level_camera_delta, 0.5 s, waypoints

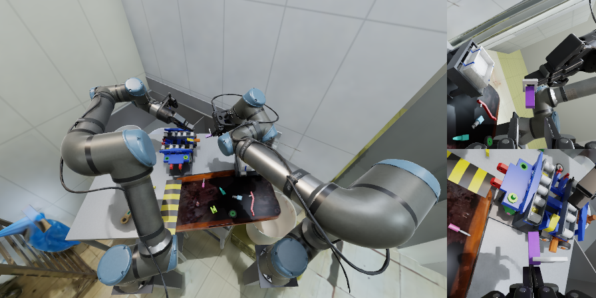R -28 628 609, -51 83 22, -34 -42 84, 4. L -147 616 637, 89 25 -38, 7 -90 -42, 30. Camera 951, 2 77 63, 100 -2 0

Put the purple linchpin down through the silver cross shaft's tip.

R476495512500502503496 L506500497500500500501
